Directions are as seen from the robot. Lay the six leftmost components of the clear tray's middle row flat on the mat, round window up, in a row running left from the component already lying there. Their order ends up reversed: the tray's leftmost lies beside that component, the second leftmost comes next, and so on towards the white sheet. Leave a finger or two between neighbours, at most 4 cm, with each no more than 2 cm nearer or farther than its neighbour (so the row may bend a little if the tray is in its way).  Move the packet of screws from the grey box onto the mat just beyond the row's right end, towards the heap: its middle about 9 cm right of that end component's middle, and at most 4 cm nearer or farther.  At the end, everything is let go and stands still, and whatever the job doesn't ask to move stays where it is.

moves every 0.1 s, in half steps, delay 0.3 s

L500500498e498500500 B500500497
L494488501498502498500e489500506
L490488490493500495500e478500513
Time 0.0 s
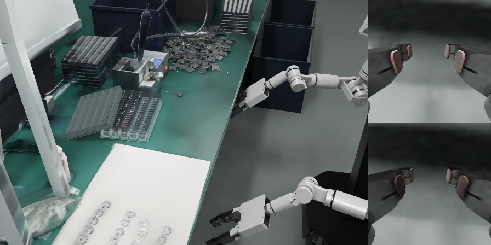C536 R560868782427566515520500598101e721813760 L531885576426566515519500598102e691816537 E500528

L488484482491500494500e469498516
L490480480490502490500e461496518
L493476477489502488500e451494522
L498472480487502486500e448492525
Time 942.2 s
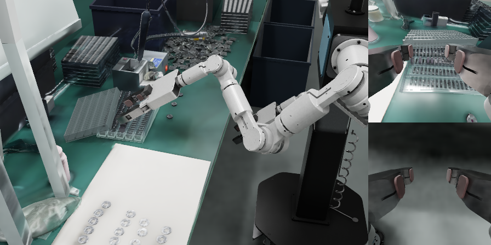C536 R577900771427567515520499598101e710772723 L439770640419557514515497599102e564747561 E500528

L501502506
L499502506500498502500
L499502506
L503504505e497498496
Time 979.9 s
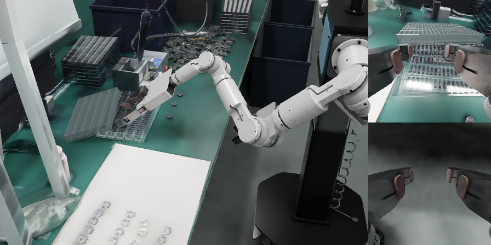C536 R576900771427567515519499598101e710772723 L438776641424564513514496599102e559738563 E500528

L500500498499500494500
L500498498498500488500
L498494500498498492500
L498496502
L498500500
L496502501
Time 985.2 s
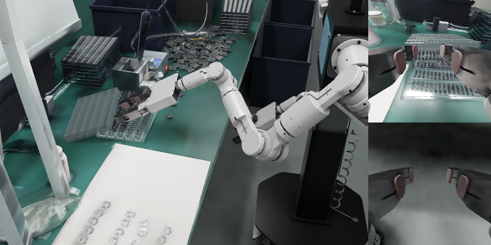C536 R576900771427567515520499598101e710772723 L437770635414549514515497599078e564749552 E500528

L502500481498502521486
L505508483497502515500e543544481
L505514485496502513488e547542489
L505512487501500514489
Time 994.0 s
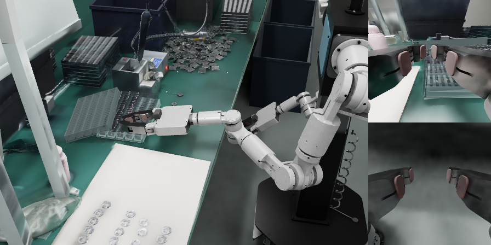C536 R576900771427567515520499598101e710772723 L439776626403518517518505598025e590770539 E500528

hold
hold
hold
hold
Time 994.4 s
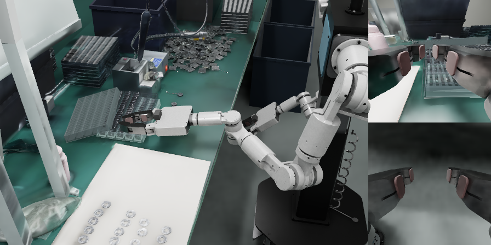C536 R576900771427567515520499598101e710772723 L439776626403518517518506598026e590770539 E500528

hold
hold
hold
hold
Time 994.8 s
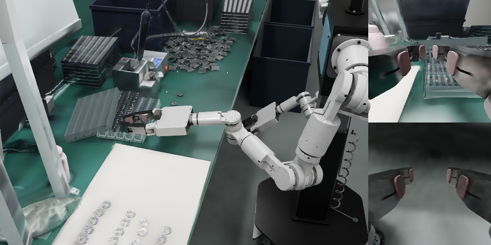C536 R576900771427567515520499598101e710772723 L439776626403518517518505598030e590770539 E500528

hold
hold
hold
hold
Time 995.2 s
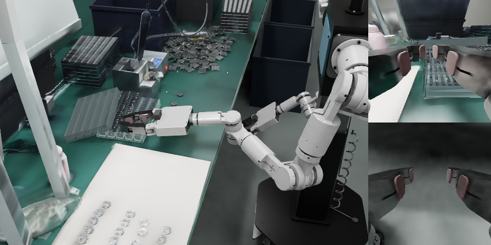C536 R576900771427567515520499598101e710772723 L439776626403518517518505598032e590770539 E500528

hold
hold
hold
hold
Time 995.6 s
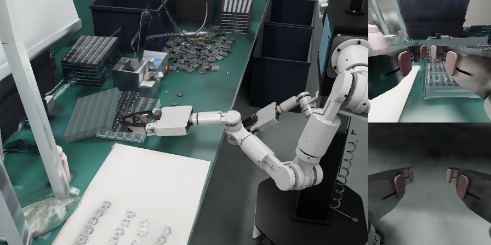C536 R576900771427567515520499598101e710772723 L439776626403518517518505598031e590770539 E500528

hold
hold
hold
hold
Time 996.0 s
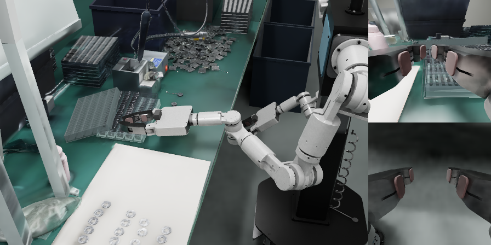C536 R576900771427567515520499598101e710772723 L439776626403518517518505598024e590770539 E500528

hold
hold
hold
hold
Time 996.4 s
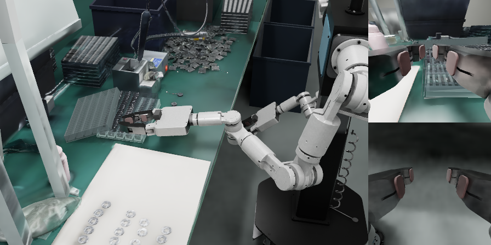C536 R576900771427567515520499598101e710772723 L439776626403518517518505598025e590770539 E500528

hold
hold
hold
hold
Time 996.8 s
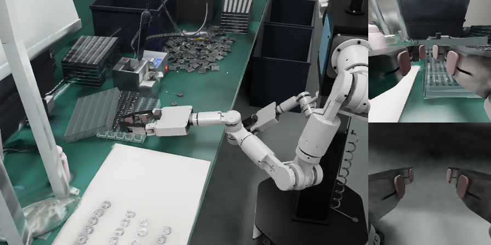C536 R576900771427567515520499598101e710772723 L439776626403518517518505598028e590770539 E500528

hold
hold
hold
hold
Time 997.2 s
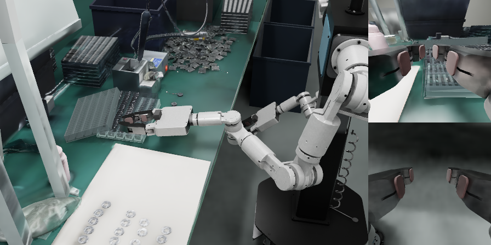C536 R576900771427567515520499598101e710772723 L439776626403518517518505598032e590770539 E500528

hold
hold
hold
hold
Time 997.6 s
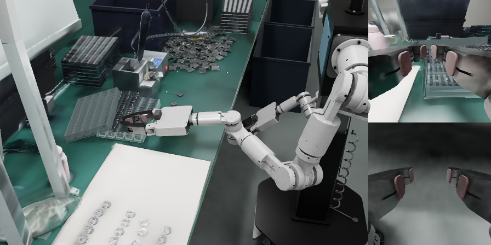C536 R576900771427567515520499598101e710772723 L439776626403518517518505598031e590770539 E500528

hold
hold
hold
hold
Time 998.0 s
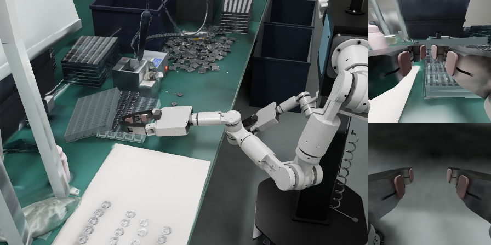C536 R576900771427567515520499598101e710772723 L439776626403518517518505598027e590770539 E500528

hold
hold
hold
hold
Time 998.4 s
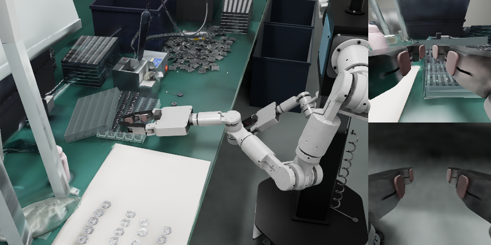C536 R576900771427567515520499598101e710772723 L439776626403518517518505598028e590770539 E500528

hold
hold
hold
hold
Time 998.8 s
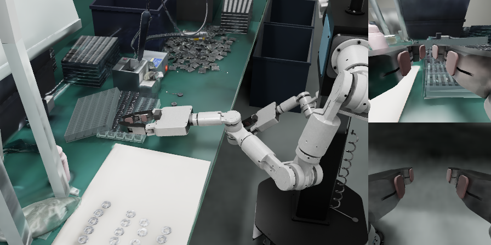C536 R576900771427567515520499598101e710772723 L439776626403518517518505598031e590770539 E500528

hold
hold
hold
L500500500
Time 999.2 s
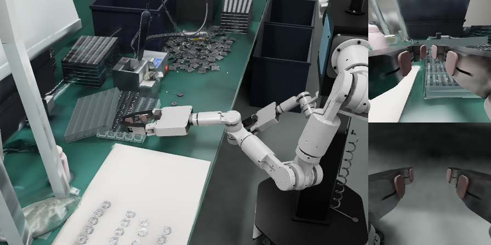C536 R576900771427567515520499598101e710772723 L439776626403518517518505598032e590770539 E500528

L500502498501500496500
L500504498
L498502500501500496500
L498502500
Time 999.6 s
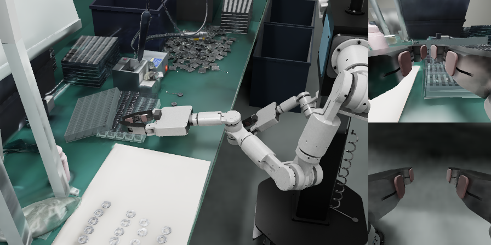C536 R576900771427567515520499598101e710772723 L439776626403519517518505598031e590770539 E500528

hold
hold
hold
hold
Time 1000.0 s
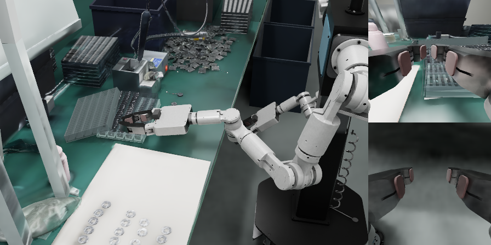C536 R576900771427567515520499598101e710772723 L439776626404521517518504598031e589770539 E500528

hold
hold
hold
hold
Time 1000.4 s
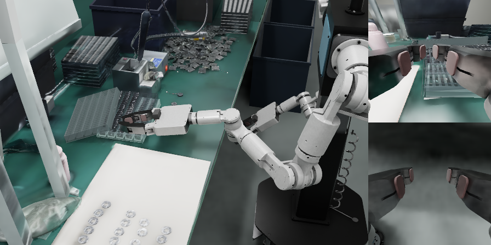C536 R576900771427567515520499598101e710772723 L439776626404521517518504598029e589770539 E500528

hold
L502498500
L504498499
L506498499
L506500499
L504502499
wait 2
L500502500
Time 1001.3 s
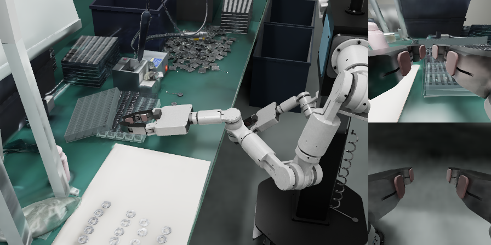C536 R576900771427567515520499598101e710772723 L440776626404521517518504598029e590770539 E500528

L500502502
L502498502
L500500500
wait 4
L500500498500500500492
L500500500500500500492
L498500500
hold
hold
L498500500
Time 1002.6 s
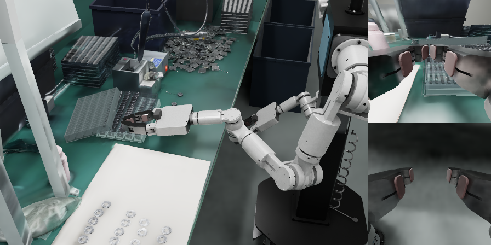C536 R576900771427567515520499598101e710772723 L440776626404521517518504598019e590770539 E500528

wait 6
L498494500
L498488500
L498486500
L500486500
L500486500
L498486500
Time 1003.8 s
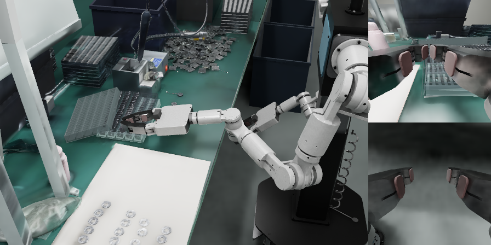C536 R576900771427567515520499598101e710772723 L440776626404522517518504598019e589770539 E500528

L495490497504498499510
L493492495508498498510
L495496497508498498500
L497496496
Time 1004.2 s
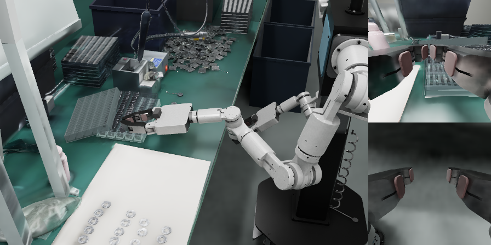C536 R577900771427567515520499598101e710772723 L440775626404522517518504598027e589770539 E500528

L495498497506500499511
L495500495508500498511
L497500495508498498500
L497500496508498498500
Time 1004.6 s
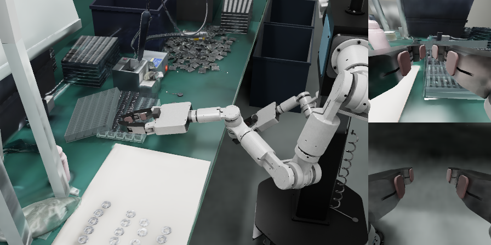C536 R577900771427567515520499598101e710772723 L439774625404522517517498599036e589770540 E500528

L495500495505498497500
L497500496
L498498500
L498502500
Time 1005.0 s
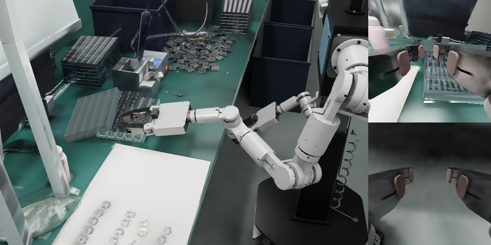C536 R577900771427567515520499598101e710772723 L438775624404523517516492598037e590770540 E500528

L498504500
L498504500
L498502500
L500504500
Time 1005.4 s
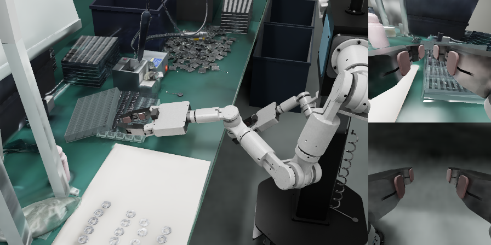C536 R577900771427567515520499598101e710772723 L438775624404523517515491598034e590770540 E500528

hold
hold
hold
hold
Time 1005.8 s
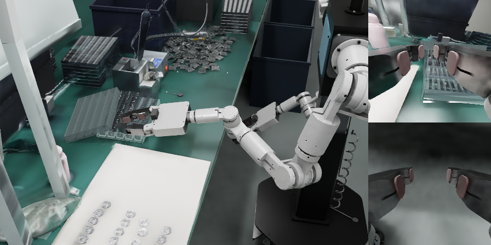C536 R577900771427567515520499598101e710772723 L438775624404523517515491598037e590770540 E500528

hold
hold
hold
hold
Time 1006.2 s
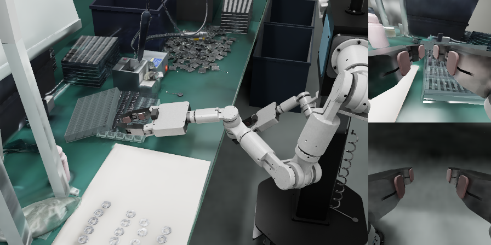C536 R577900771427567515520499598101e710772723 L438775624404523517515491598033e590770540 E500528

hold
hold
hold
hold
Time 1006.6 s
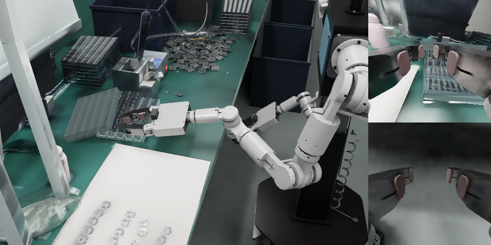C536 R577900771427567515520499598101e710772723 L438775624404523517515491598037e590770540 E500528

L498502500
L498504500
L500504500
L500504502
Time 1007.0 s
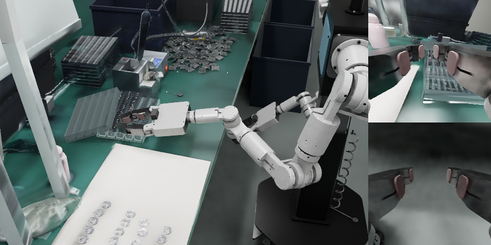C536 R577900771427567515520499598101e710772723 L438775624404523517515491598034e590770540 E500528

L500506500
L500506500
hold
L500504500
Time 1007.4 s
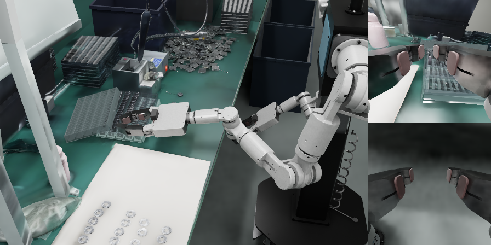C536 R577900771427567515520499598101e710772723 L437776624404523517515491598037e590770540 E500528

L500504500
L500504500
L500504500
L500506498
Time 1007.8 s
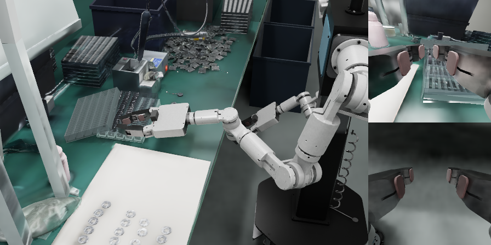C536 R577900771427567515520499598101e710772723 L437777624404523517515491598033e590771540 E500528

L500504500
hold
hold
hold
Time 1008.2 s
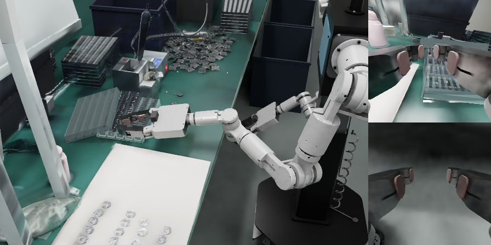C536 R577900771427567515520499598101e710772723 L437778624404522517515492598036e590771540 E500528

hold
hold
hold
hold
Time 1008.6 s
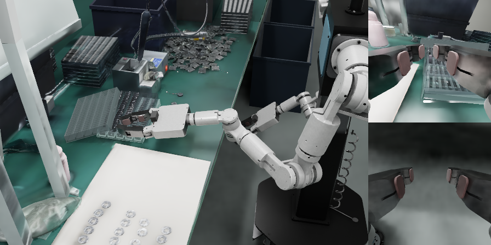C536 R577900771427567515520499598101e710772723 L437778624404522517515492598035e590771540 E500528

hold
hold
hold
hold
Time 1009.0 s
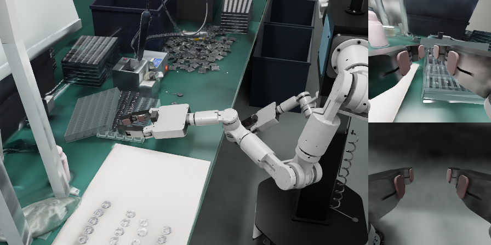C536 R577900771427567515520499598101e710772723 L437778624404522517515492598035e590771540 E500528

hold
hold
hold
hold
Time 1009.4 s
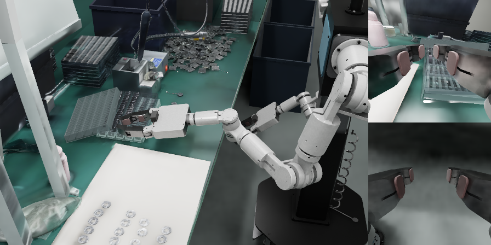C536 R577900771427567515520499598101e710772723 L437778624404522517515492598036e590771540 E500528

L500500498501500496500
L500500498502500489500
L500498500502498489500
L498500502502498489500
L498502502500500492500
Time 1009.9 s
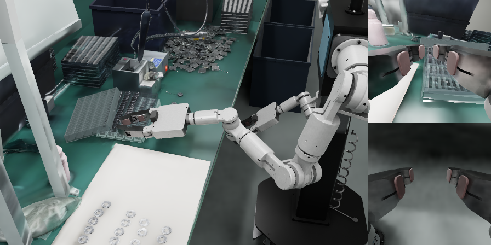C536 R577900771427567515520499598101e710772723 L437778624405526517515490598035e589770541 E500528

L500502502
hold
L500504500
L500504500
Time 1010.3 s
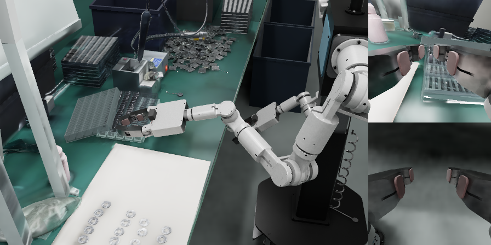C536 R577900771427567515520499598101e710772723 L437778624406530516513489598036e587769542 E500528

hold
hold
hold
hold
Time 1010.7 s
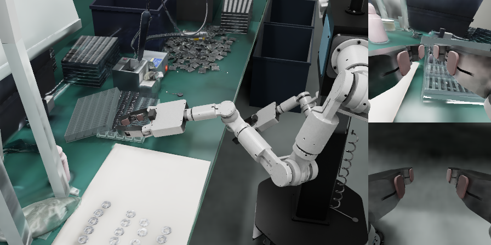C536 R577900771427567515520499598101e710772723 L437778624406530516513488598036e587769542 E500528

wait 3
L502500500
L502500498
L501500496
L499500496
L499500496
hold
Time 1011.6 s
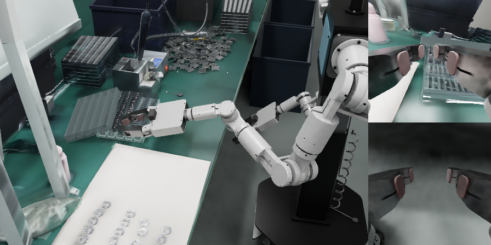C536 R577900771427567515520499598101e710772723 L437778624406531516513488598035e587769542 E500528

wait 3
L500500498
L497500496
L495500497
L496500499
L496500501
L496500501
hold
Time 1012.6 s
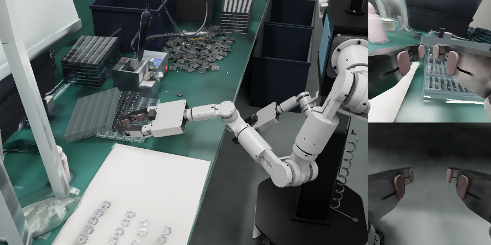C536 R577900771427567515520499598101e710772723 L436778624406530517514488598035e587769541 E500528

L498500500
hold
hold
hold
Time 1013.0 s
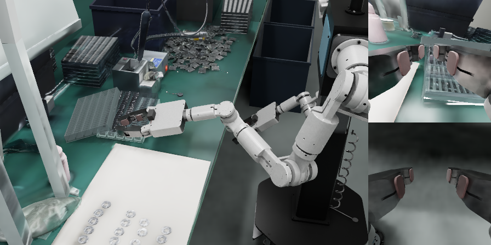C536 R577900771427567515520499598101e710772723 L436778624406530517514489598035e586768542 E500528

hold
L500490502
L501484504
L501480506
L501480506
L501476506500500502505
L503474504500500502505
L503482514500500498528
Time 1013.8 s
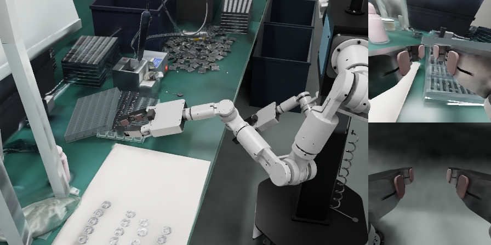C536 R577900771427567515520499598101e710772723 L436778623407532516513490599036e586768543 E500528

L501488526499502494528
L502490530499502494507
L502490528497500495500
L502490530496500493500
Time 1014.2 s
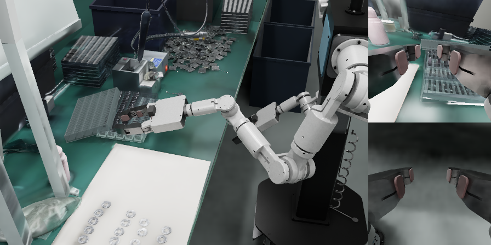C536 R576900771427567515520499598101e710772723 L437774627407534516513490599065e583766546 E500528

L502490528499502494500
L502490528499502494530
L501492526497500495529
L501490526497500495508
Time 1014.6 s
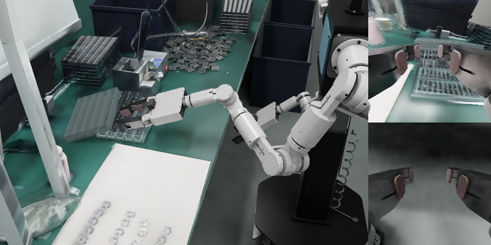C536 R576900771427567515520499598101e710772723 L438772632409538516514491599065e580763552 E500528

L503492526497502495500
L500490522
L500492518499500496500
L502494518e478476511
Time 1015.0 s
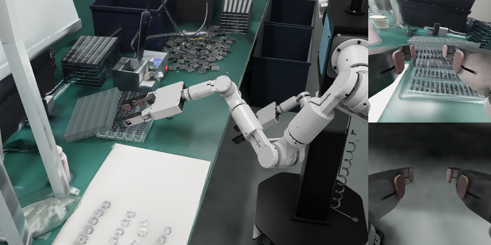C536 R576900771427567515520499598101e710772723 L438772637411543515514493599091e576760557 E500528

L501492514500500498500e478480502
L502494512497502495511
L504496511499500494512
L502494512499500496500
